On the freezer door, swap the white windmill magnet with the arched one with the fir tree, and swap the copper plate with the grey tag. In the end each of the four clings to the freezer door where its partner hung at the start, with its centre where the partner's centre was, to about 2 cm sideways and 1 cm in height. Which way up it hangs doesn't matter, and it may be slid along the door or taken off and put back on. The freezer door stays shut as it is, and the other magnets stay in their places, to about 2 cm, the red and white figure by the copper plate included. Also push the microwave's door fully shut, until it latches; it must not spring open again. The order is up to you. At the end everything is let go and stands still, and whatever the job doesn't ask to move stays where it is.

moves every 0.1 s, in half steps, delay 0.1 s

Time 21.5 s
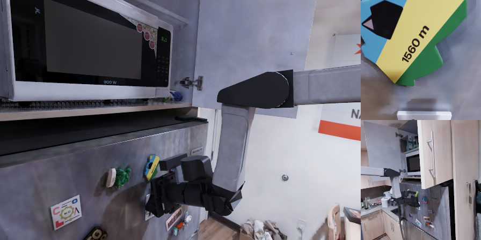C510 R487588387424530558561501580049

R531484537509506504490
R531484540509506504490
R535484542511508502490
R535484542511508502490
R533484541511510502490
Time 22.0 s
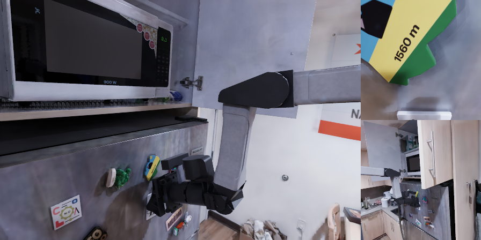C510 R488588388423530556559502581049

R527484535509508504490
R521484526509508504490
R520484525509506504490
R520484525509506504490
R519484522509506504490
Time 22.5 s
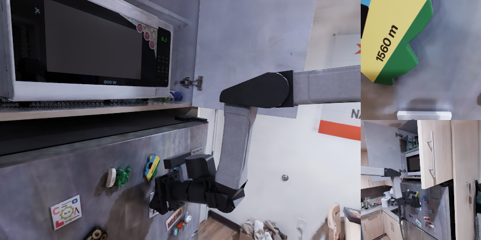C510 R490588390424530557560501580049

R514486519508506503490
R506488509505504503490
R498492499
R497494498
R495496497
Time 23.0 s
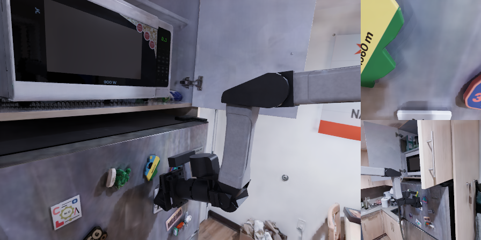C510 R493587393425527561563499578049

R493498496
R493498496
R495498497
R495498497
R495498497
R495498497
R495498497
R497498498
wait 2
R499498502500500500525
R499498502500500500525
R498500499500498500518
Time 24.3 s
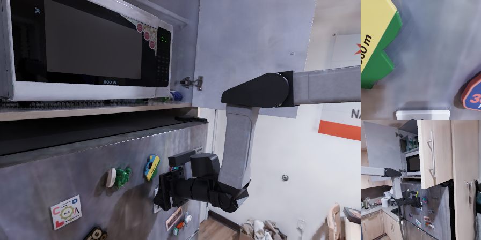C510 R493586394426525562564498577065

R499508494
R499510494498496496500
R497510493498496496500
R499510494497496498500
R506514487496496495500
R514520483494498494500
R536522464496498495500
R560524449
R550512456
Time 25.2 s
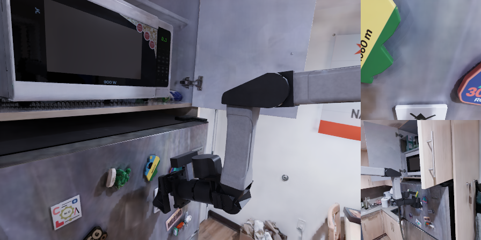C510 R496588391427527562564498577074

R549466484499498509500
R551422510498498518500
R551390531496498521500
R539364561496500528500
R504352584498498532500
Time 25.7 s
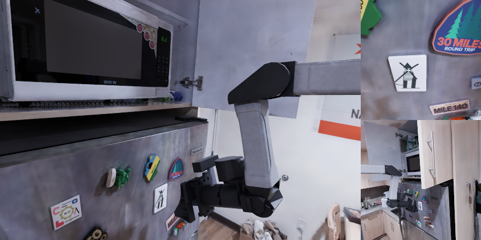C510 R513587386428535560565502576074

R485358584498494532500
R479404551496492524500
R486454514494490513500
R493498486491492503500
R496512481488492500500
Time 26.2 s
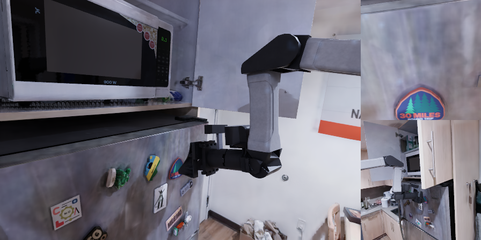C510 R512565402424521562565510575074

R499512483489496498500
R501512484491496499500
R500510488491498499500
R500504493
hold
